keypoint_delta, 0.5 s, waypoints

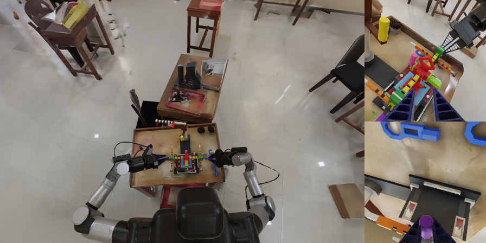R 178 1222 385, -53 80 28, 4 35 -94, 14. L -126 1055 344, 84 38 38, 52 -36 -78, 22. Camera 1338, -2 87 50, 100 2 0

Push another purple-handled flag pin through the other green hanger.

R493499500500505486499496511 L500500500502498496497502503
